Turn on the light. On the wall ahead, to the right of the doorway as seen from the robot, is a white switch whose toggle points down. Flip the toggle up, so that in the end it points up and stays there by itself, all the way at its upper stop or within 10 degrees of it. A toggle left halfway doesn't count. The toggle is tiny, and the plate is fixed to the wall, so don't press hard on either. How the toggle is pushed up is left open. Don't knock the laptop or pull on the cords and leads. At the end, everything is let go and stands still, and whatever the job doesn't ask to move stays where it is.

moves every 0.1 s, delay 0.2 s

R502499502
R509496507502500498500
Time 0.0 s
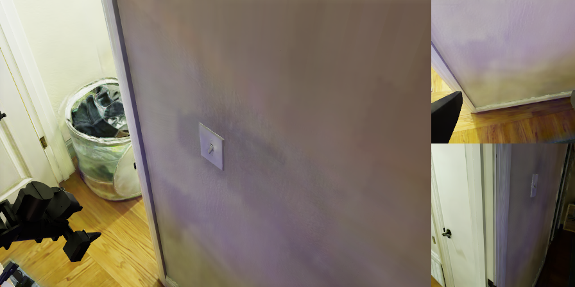C551 R423766406560566546561500421086

R519493514505500496500
R528489521507499494500
R536486526509499492500
R542485529510499490500
R546484532511498489500
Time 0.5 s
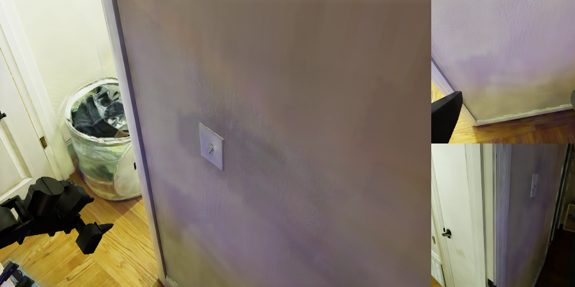C551 R431763412563559551562502421086

R549484532512498488500
R550484531512498487500
R550486529512498486500
R547488526512497486500
R544490523511497486500
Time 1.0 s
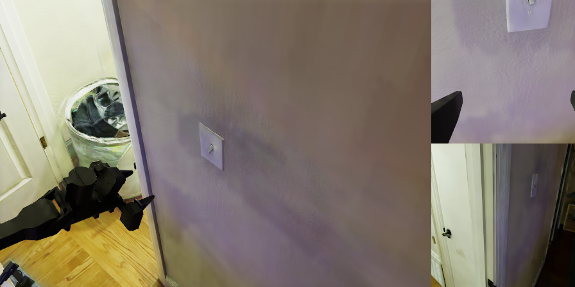C551 R455757428571534562564505424086

R539493519510497486500
R535496516509498487500
R530498512508498488500
R524499509507498489500
R518500506506498491500
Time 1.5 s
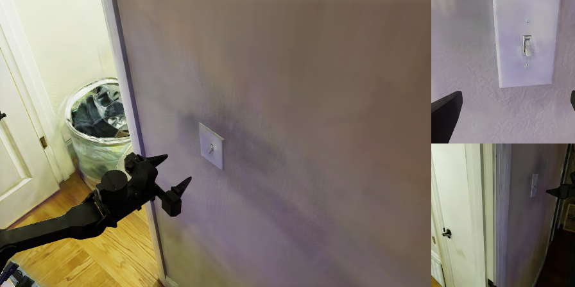C551 R476755439573506569568504427086

R512500505504498493500
R507500503502499496500
R502499501
hold
hold
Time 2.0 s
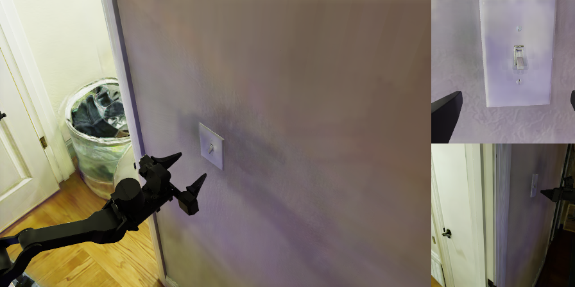C551 R483756441571492570570501429086

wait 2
R505501503500500500460
R510502506500500500460
R513503508500500500460
R509503505500500500460
R508501506500500500473
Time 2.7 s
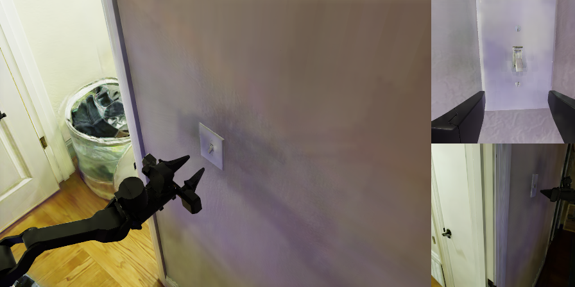C551 R486756443571492570570501429039

R509501507500500500487
R509501508
R507502507
R506501507
R506501507
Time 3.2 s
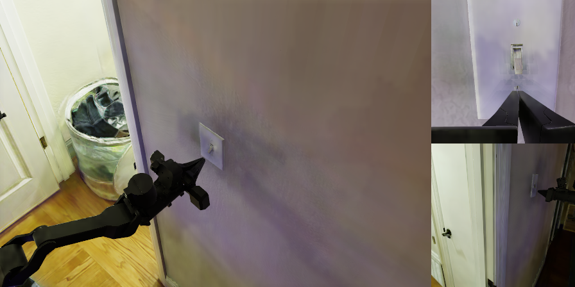C551 R490757446571492570571501429000

R505500506
R505499504
R504497503
R501493502
R500492501
